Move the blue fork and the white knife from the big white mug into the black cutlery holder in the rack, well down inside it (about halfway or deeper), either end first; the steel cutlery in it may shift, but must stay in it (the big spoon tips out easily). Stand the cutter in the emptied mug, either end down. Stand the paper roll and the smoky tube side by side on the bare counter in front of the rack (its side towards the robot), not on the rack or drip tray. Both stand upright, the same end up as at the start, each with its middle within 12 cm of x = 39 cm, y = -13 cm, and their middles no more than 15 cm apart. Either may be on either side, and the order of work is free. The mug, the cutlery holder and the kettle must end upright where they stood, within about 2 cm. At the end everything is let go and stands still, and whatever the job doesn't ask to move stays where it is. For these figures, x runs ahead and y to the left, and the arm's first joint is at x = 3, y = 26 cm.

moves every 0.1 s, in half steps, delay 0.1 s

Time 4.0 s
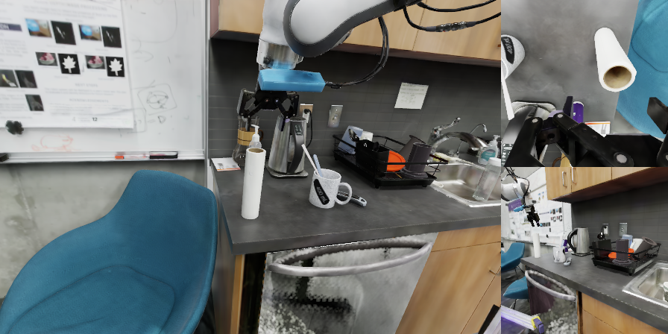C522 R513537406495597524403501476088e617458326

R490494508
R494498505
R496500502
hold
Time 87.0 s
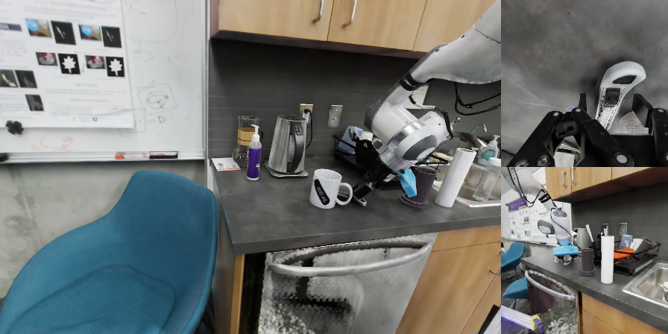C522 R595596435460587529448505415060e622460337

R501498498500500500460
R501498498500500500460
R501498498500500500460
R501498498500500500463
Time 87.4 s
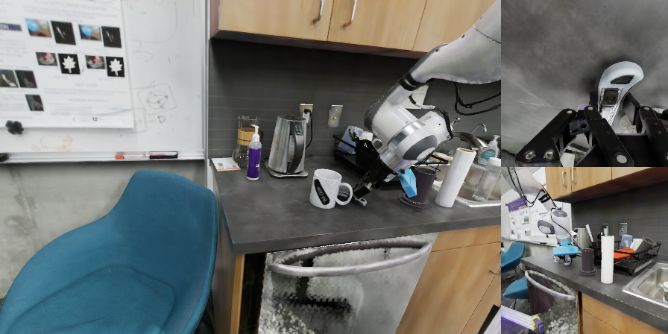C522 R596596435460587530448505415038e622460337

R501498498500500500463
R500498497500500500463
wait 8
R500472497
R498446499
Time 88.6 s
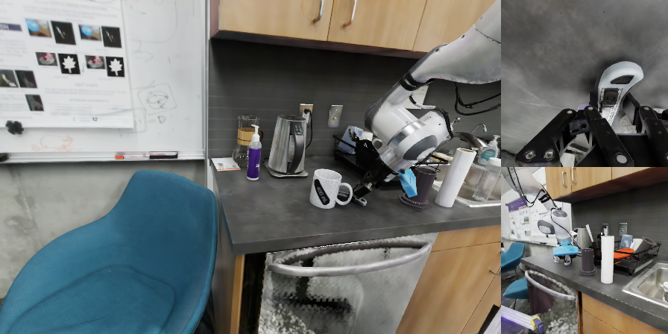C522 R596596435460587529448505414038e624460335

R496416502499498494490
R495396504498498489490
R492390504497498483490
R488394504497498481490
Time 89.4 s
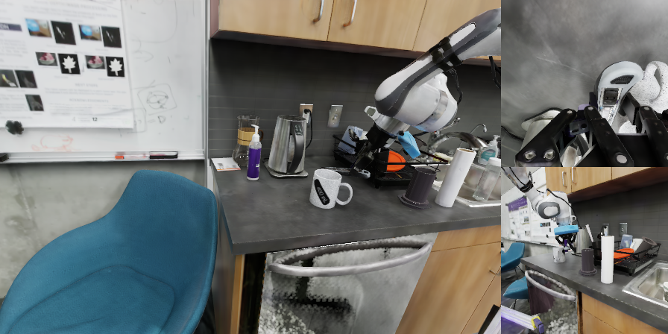C522 R592570436474594523458510410038e637455322

R482412519490496469490
R481414521488494465490
R477420518487492459490
R476424517486492456490
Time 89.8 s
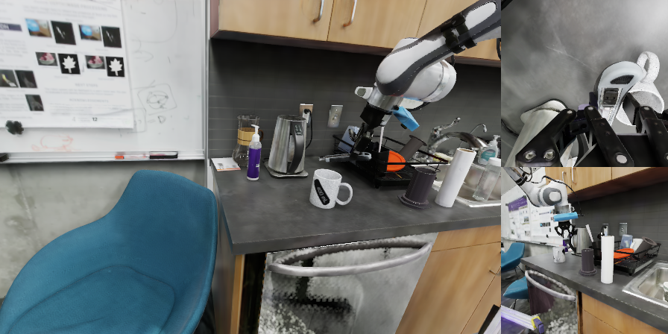C522 R589556436487598517465512407038e638454320

R474438513485490451490
R471454514485490448490
R466476513486490446490
R462492513487488445490
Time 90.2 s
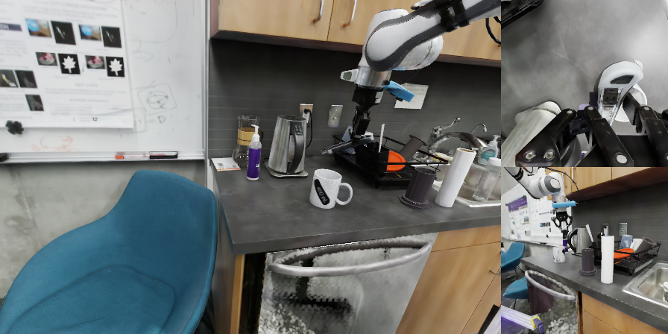C522 R587545434508599511476512404038e634455322

R462500510487488445490
R460502509487488445490
R459498506487488445490
R459496506487488445490
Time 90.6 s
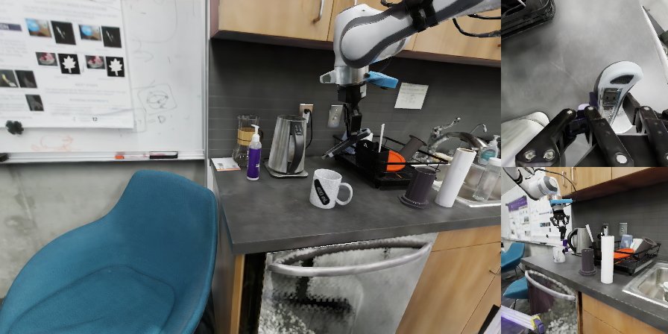C522 R584543432532595506488510401038e625457328

R458496505489488446490
R458496505489488449490
R464500509493492461490
R466500510492492465490
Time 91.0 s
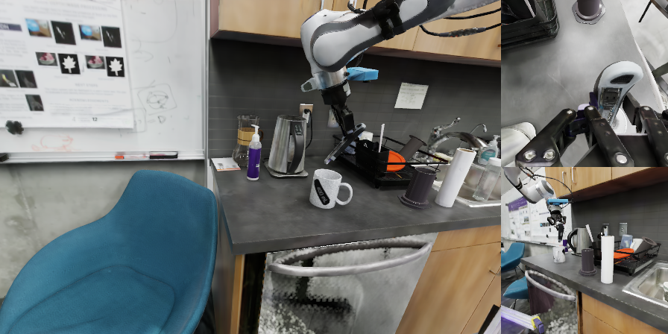C522 R580542430552585504497506400038e616460333

R472500509493492468490
R473498508493490468490
R471500507493492471490
R469500505493490471490
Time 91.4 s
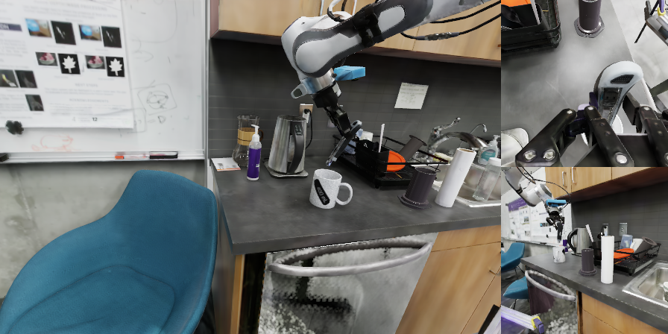C522 R579541429563578503501503400038e610464336

R469500505493490471490
R474502506496492478490
R475506507497496483490
R480506511498498489490
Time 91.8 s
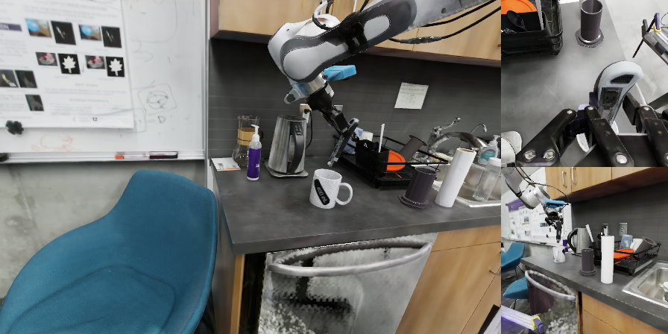C522 R577540428570572504505500400038e606466338

R483506510499498492490
R485506511500498493490
R486506510500498493490
R485508507
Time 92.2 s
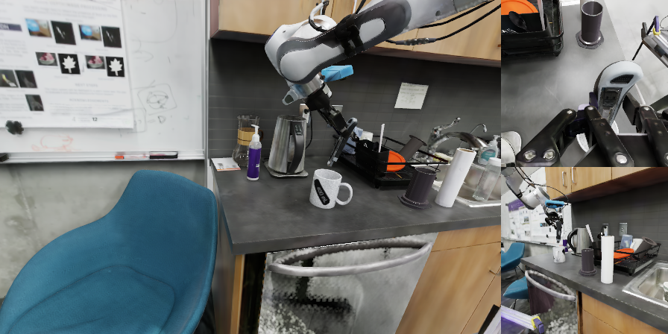C522 R576540429571571504505500400038e604467339

R488508504
R493504503
hold
R502496501
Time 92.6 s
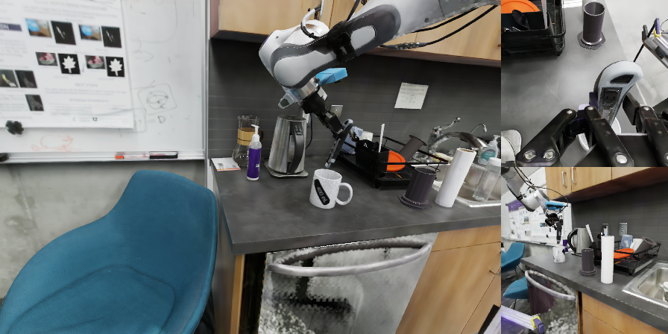C522 R575541430573569504506500400038e602469340

R503496500
R504496498
R504500498
R504500498
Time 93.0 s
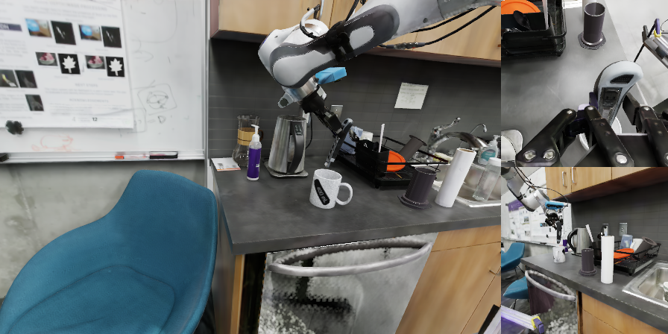C522 R575541430573569504506500400038e601469340

R504500498
R504500498
R504500498
R504500498
R502500497
R502500497
R502500497
R502502497
R502502497
R502502497
hold
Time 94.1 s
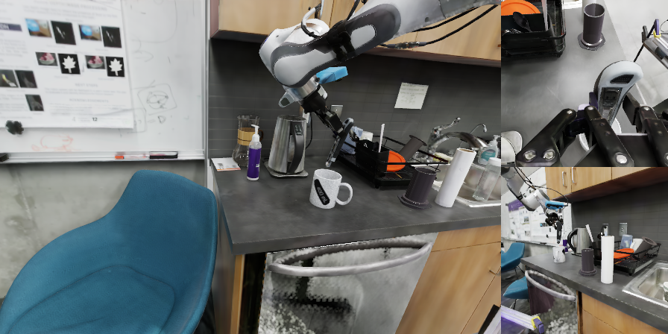C522 R575540430573569504506500400038e602469340

hold
hold
R496502502
R496502502
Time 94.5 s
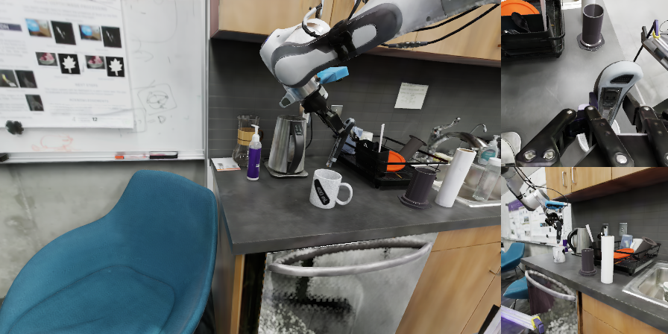C522 R576540429573569504506500400038e602468340

R494522501
R494542498
R494564498
R492578497
R490586498
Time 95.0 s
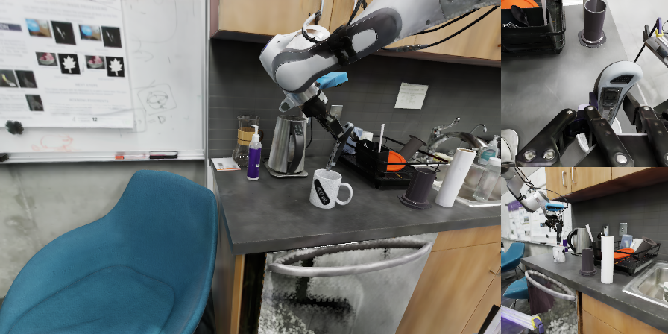C522 R576546429572569505508499400038e602469340

R486588500
R487568501502506501490
R486562502502506501490
R488556504503506502490
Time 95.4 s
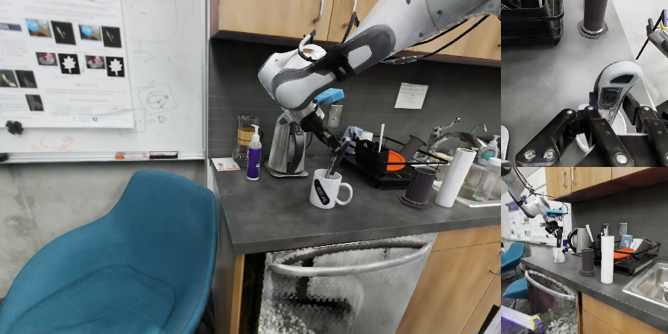C522 R575556428573569505508499400038e600470341

R488552504503506502490
R489548502502506501490
R489542502502506501490
R488538504502506501490
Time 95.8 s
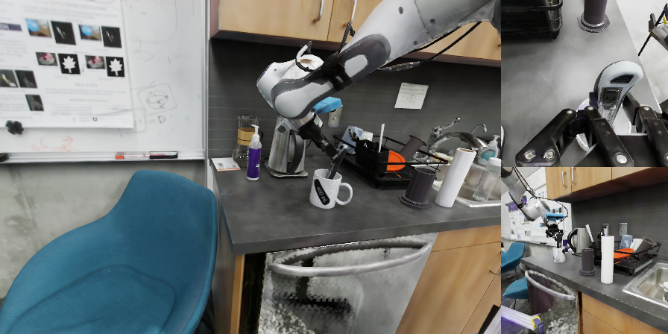C522 R575562428572569505508499400038e599471342

R488536504503506502490
R489534502503506502490
R491534503502506501490
R491532503502506501490
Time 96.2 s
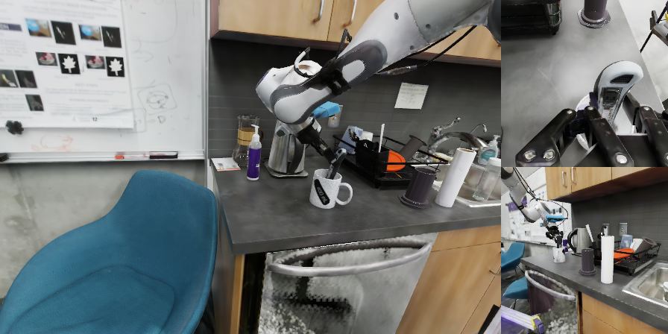C522 R574565428572569505508499400038e598472343

R491528503502506501490
R491524503502506501490
R491518503503506502490
R491516503503506502490
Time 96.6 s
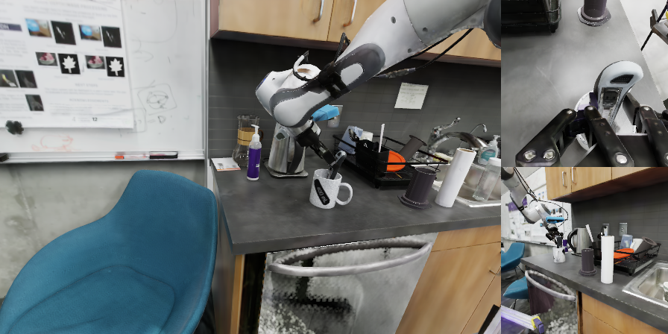C522 R574566429572569505508499400038e598473343

R491514503503506502490
R492514501502506501490
R493512503
R495510504
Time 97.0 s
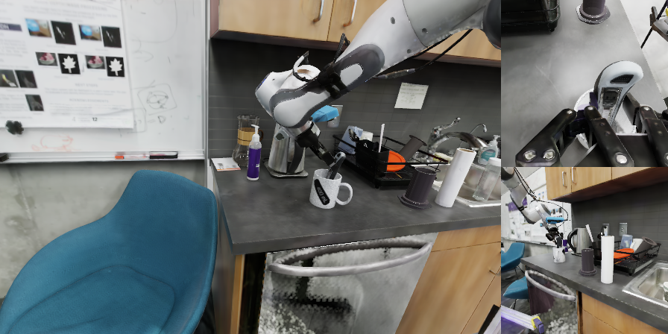C522 R574567428572569504506499400038e598473344

R494504505
R494500505
R495498504
R497496500
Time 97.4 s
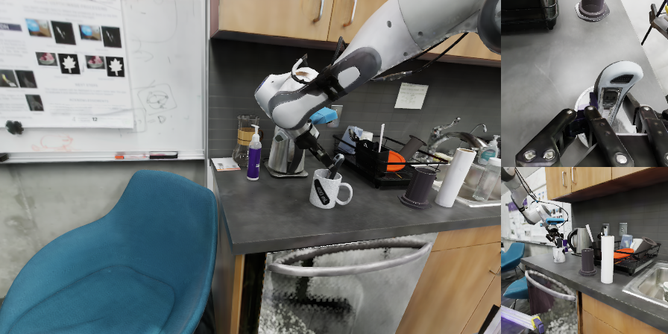C522 R573568429572570504505500400038e597474344

hold
R501496498
R502498497
R502498497
R504498498
R504498498
R502498497
hold
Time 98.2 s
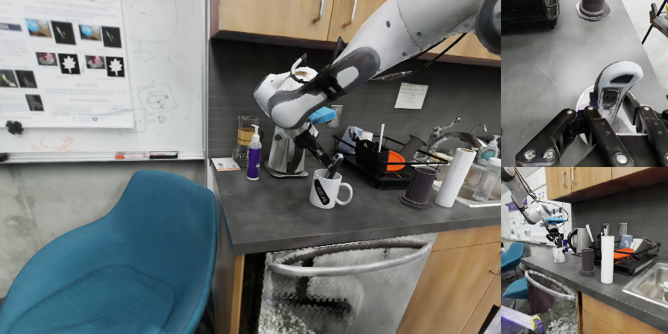C522 R573568429572569503505500400038e597474345

hold
hold
hold
hold
R500500500500498500523
